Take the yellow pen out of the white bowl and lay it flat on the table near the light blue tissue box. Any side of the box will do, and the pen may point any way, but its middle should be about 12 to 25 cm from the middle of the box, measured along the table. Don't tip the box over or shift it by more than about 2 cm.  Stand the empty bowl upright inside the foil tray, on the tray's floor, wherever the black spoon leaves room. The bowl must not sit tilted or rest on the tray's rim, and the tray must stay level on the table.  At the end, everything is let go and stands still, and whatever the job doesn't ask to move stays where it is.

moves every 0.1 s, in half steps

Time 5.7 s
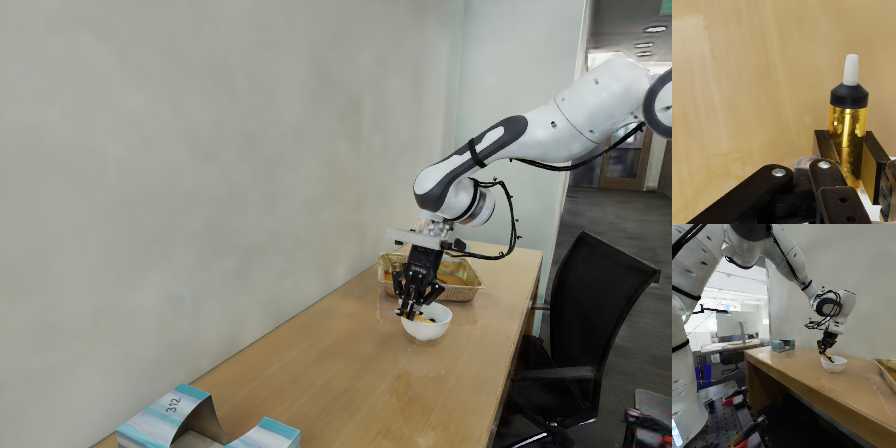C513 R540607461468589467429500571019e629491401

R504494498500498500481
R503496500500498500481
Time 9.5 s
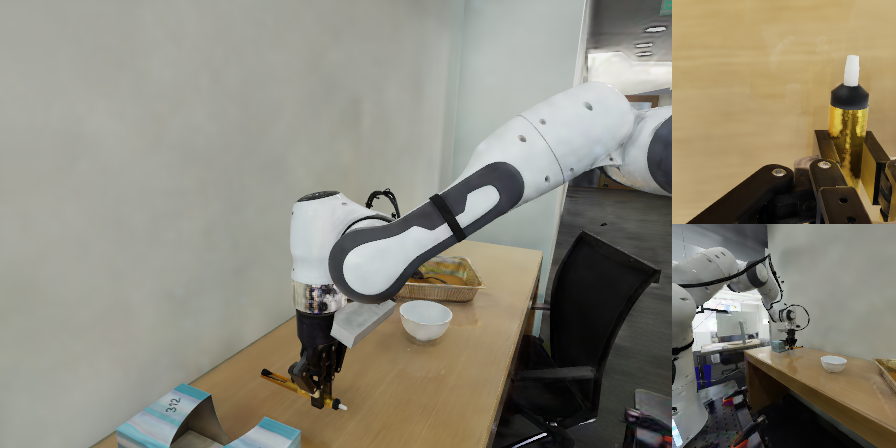C513 R494617399503600498442500418019e603508379

R468568508503496505490
R469550506505498507490
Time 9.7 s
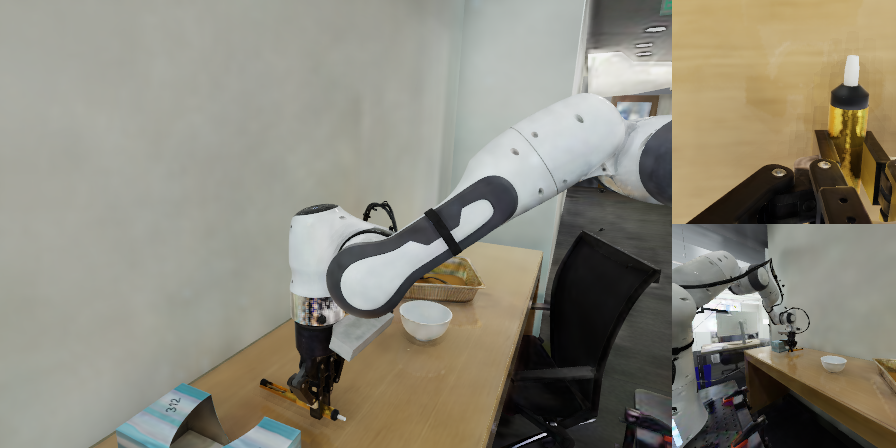C513 R493621399503600498443500418019e602511380

R472540506505498507490
R475530506503498505490
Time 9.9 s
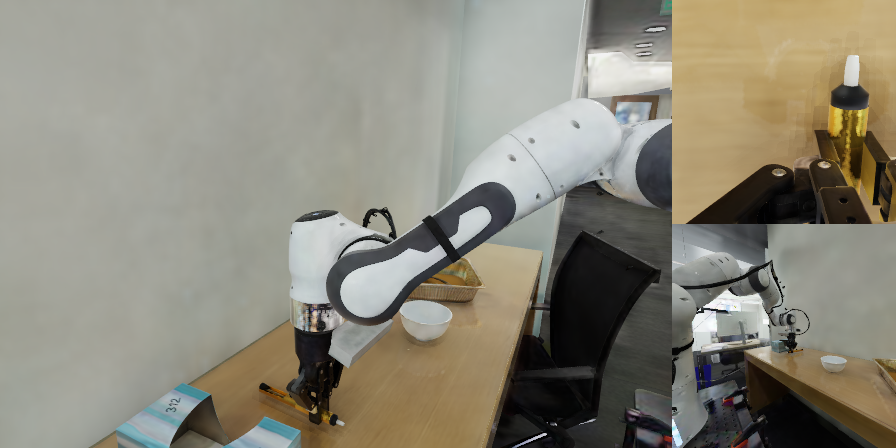C513 R493623399502600498443500418019e601512380

R477524507505498504490
R477520507505498504490
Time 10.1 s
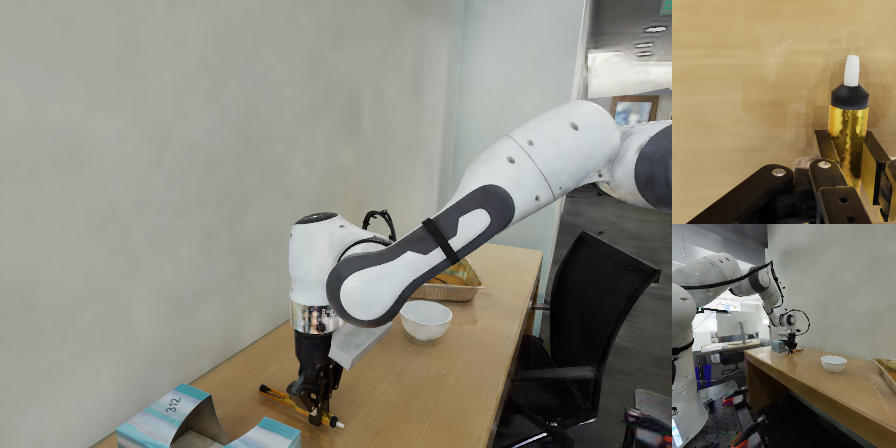C513 R493624399502600498443500418019e601512380

R477518507505498504490
R478516505505498504490
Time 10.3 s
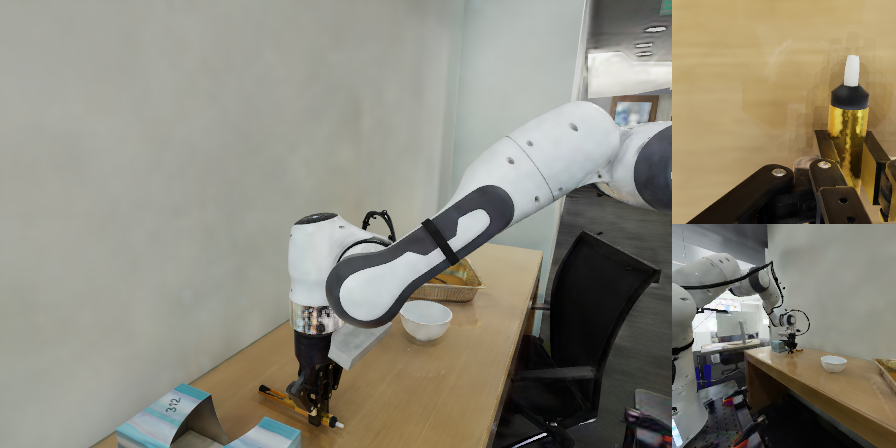C513 R492624399502600498443500418019e601512380

R478516505505498504490
R481514505
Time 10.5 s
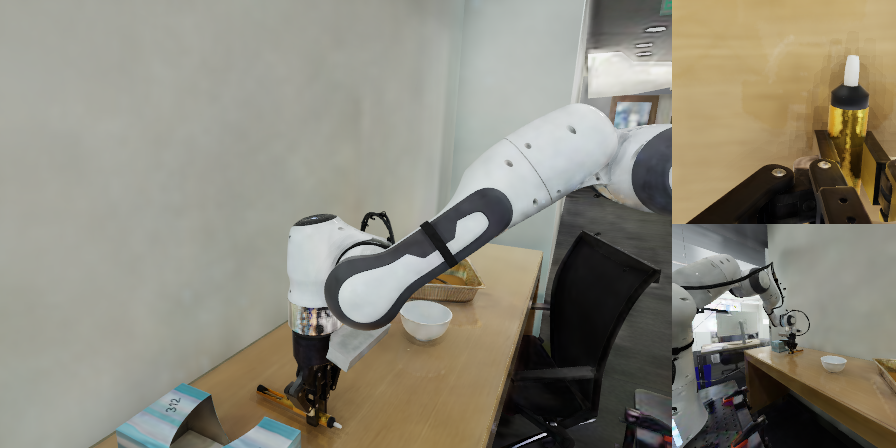C513 R491625400501600499443500418019e600513380

R486512502
R492506501
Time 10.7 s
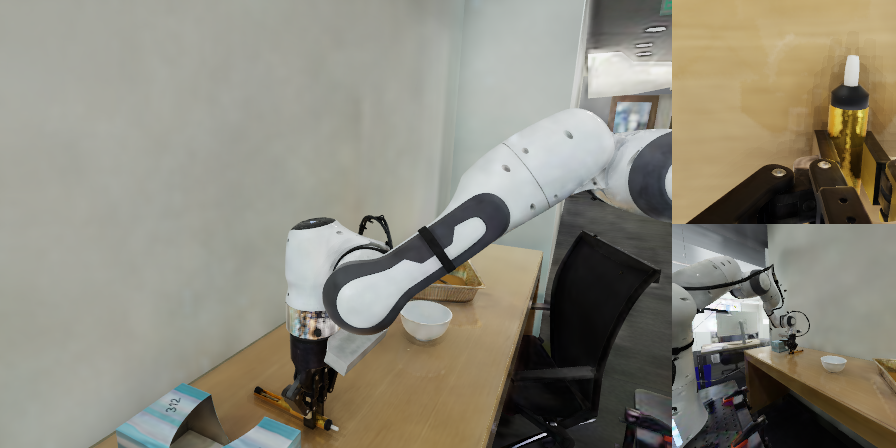C513 R490626400501600499444500417019e600515380

R496500499
hold
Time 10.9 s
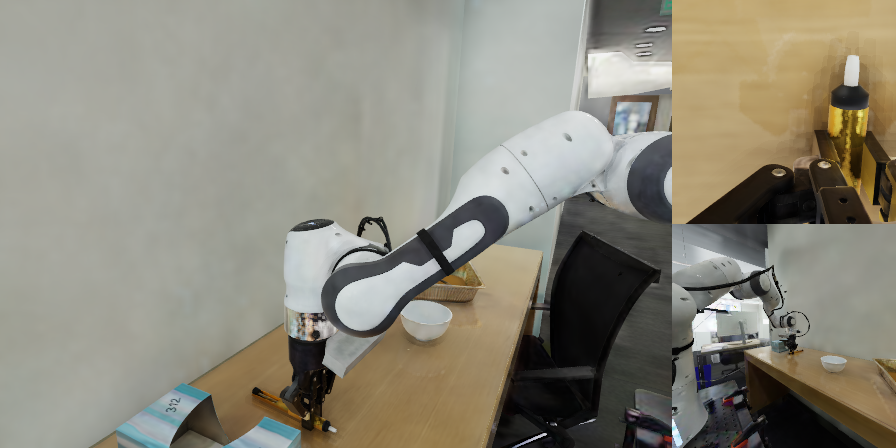C513 R489626400500600500444500417019e599515380

R503496502
R504498501
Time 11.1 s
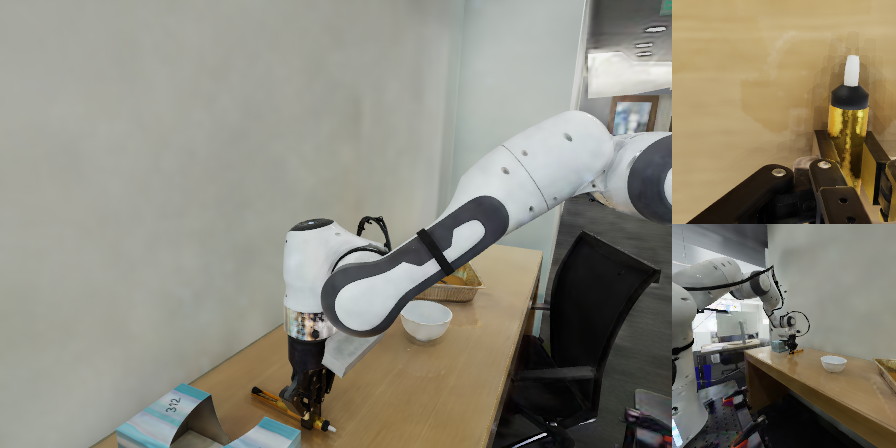C513 R489626400500600500444500417019e599515380

R504498501
R506498499
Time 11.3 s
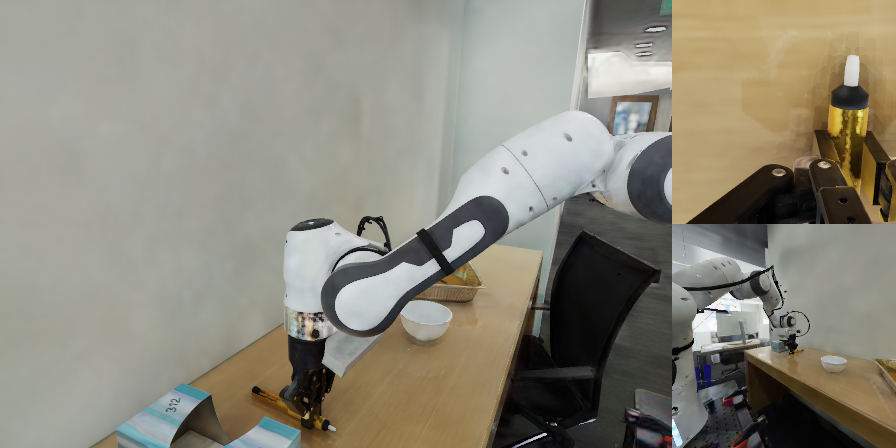C513 R489626400500600500444500417019e599515380

R504498498
R504498498
R504498498
R504498498
R504498498
R504498498
R504498498
R504498498
R504498498
R504498498
R504498498
R504498498
R504498498500500500525
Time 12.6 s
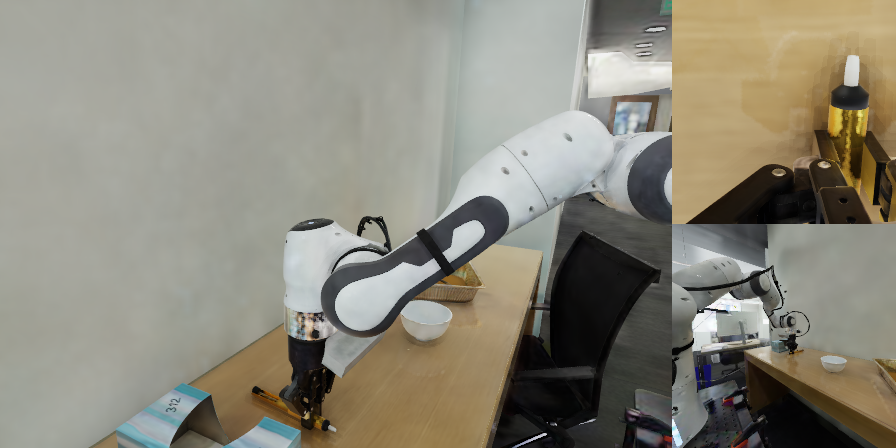C513 R489626400500600500444500417019e599515380

R504498498500500500525
R504498498500500500525
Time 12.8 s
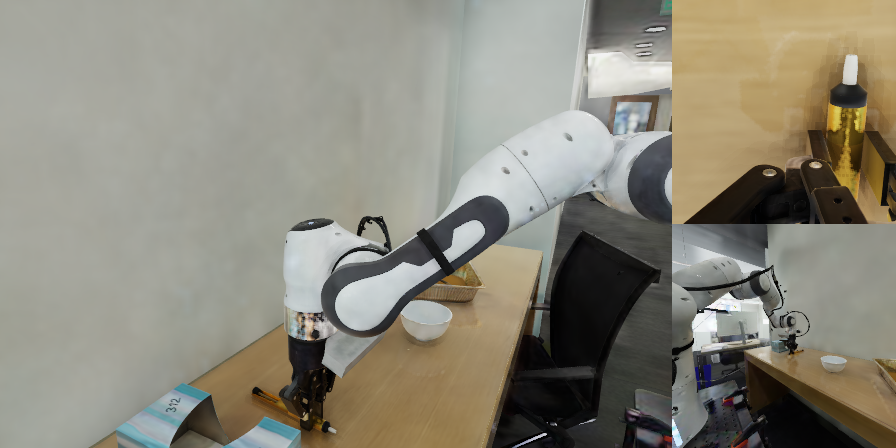C513 R490626400500600500444500417030e599515380

R503500500500500500518
R503500500500500500509
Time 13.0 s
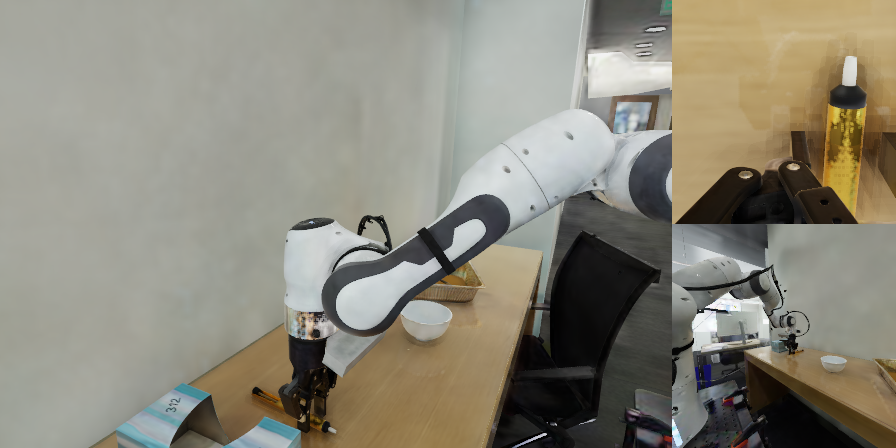C513 R490626400500600500444500417044e599515380

hold
hold
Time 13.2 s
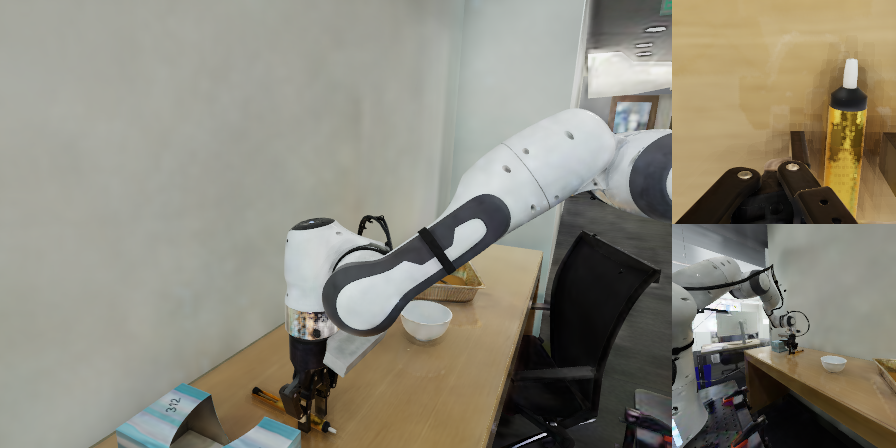C513 R490626400501600500444501417044e600515380

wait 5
R497482500
R497464500
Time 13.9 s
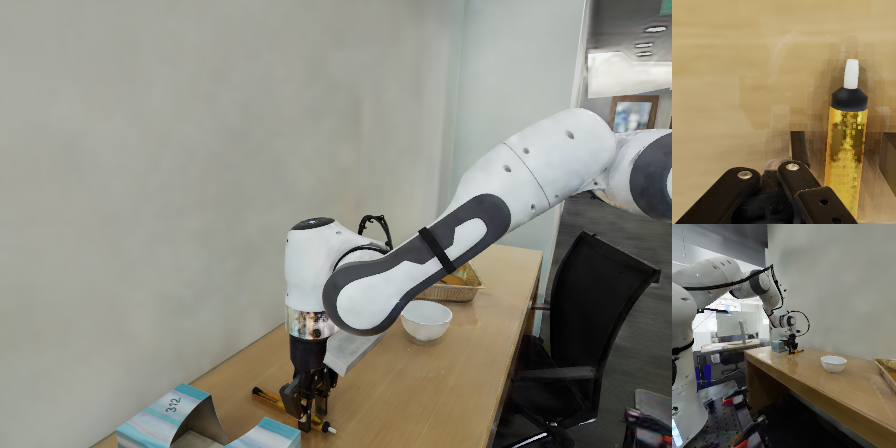C513 R490625400500600500444500417044e600514379

R500428503
R505398504
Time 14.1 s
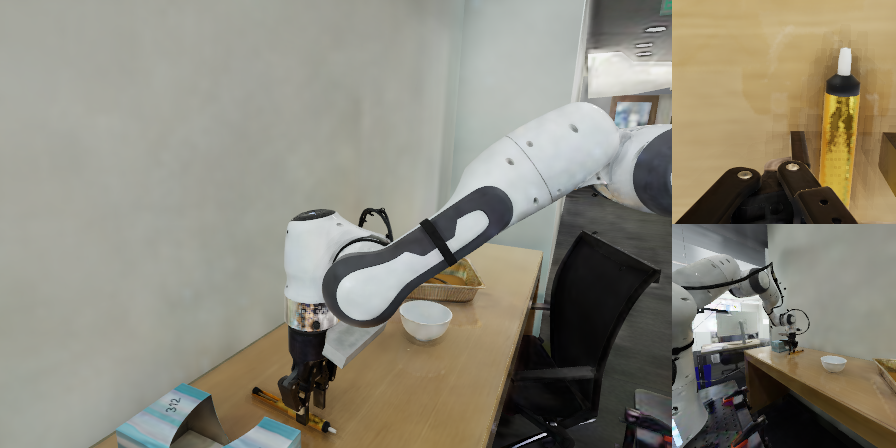C513 R489621400499600501443500418044e601512379

R528370519497510500500
R548356533496518502500
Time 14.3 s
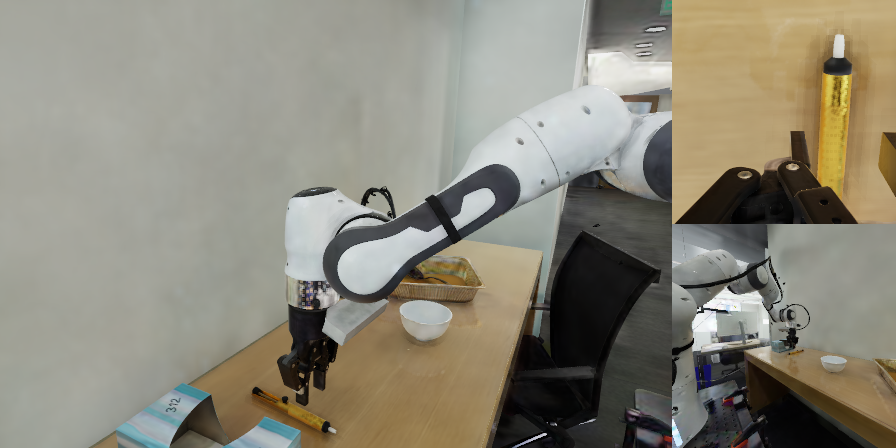C513 R490611402498600501442500419044e603507379

R581372559493534505500
R609394576491544508500
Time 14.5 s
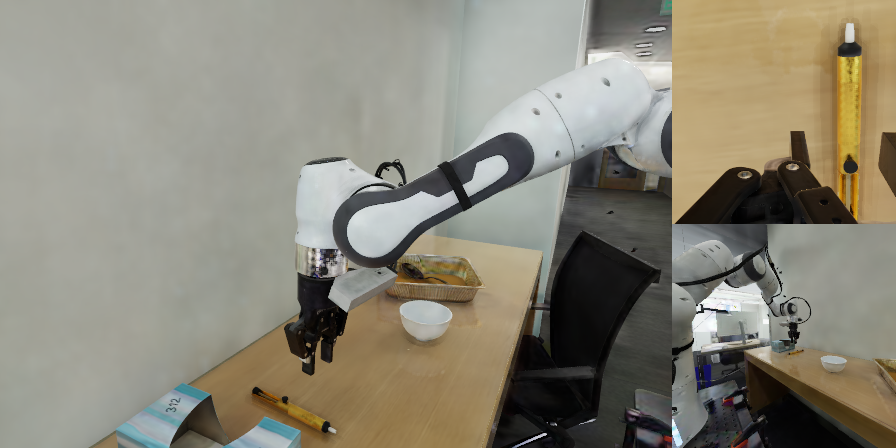C513 R494600407497600501435499424044e609500380

R630430590490552510500
R638456596490556513500
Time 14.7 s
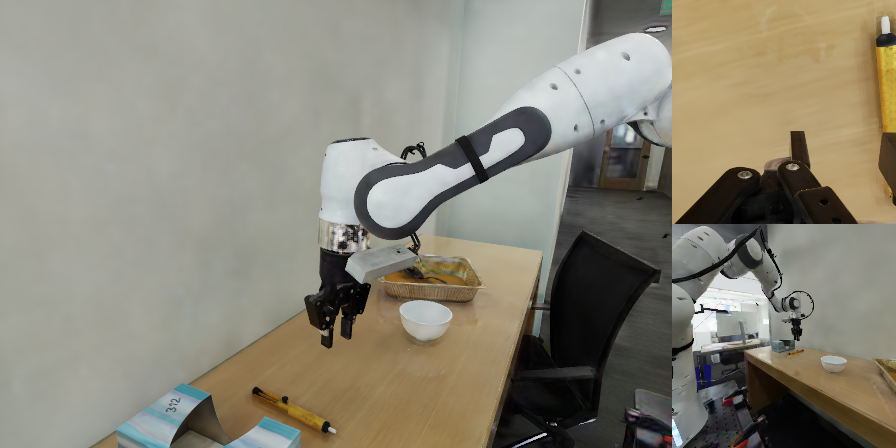C513 R502594415495600500425496434044e616492381

R642480594492556514500
R641492593490556515500
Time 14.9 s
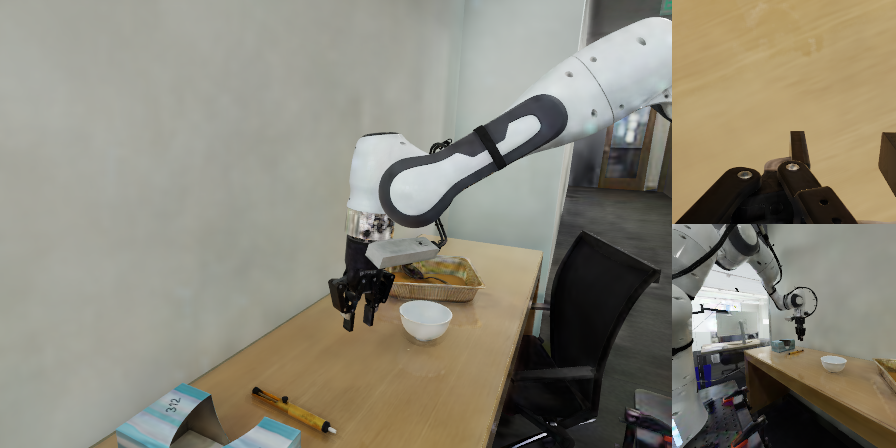C513 R513593425492600499416492446044e623486382

R636498589492556517505
R633496590492556517505
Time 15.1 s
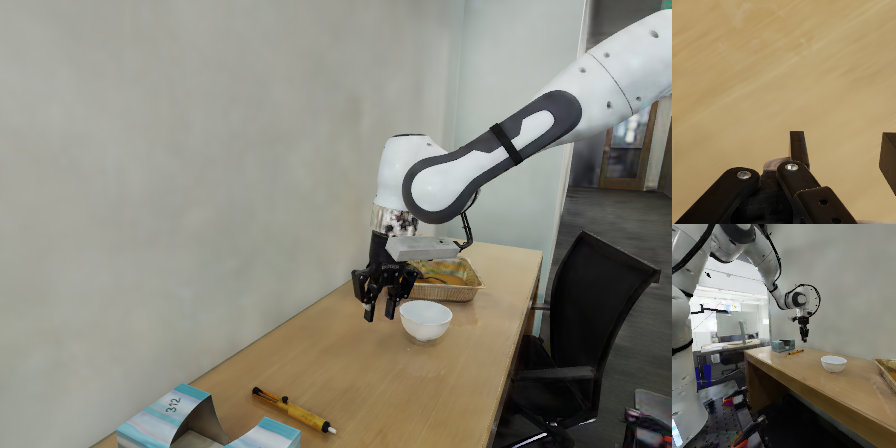C513 R524593433488599499409489460047e630482383

R629494592494556518506
R623492592494556518500
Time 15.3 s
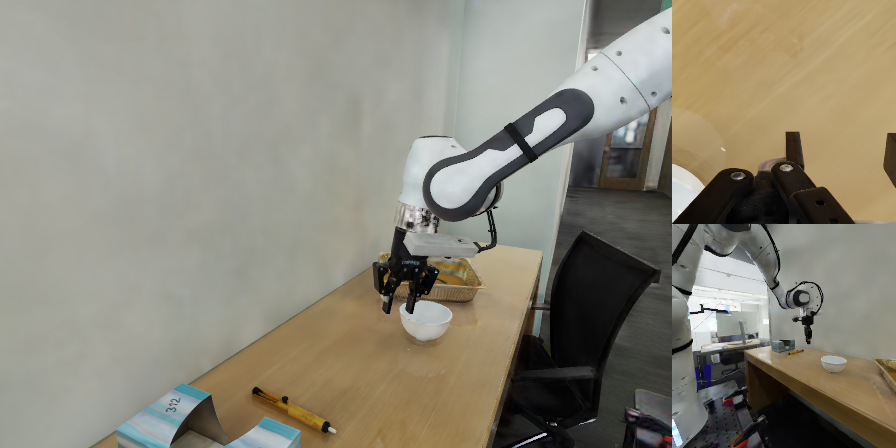C513 R534593442484599500405485474050e635479383

R621492593495556516500
R618490596495554516500
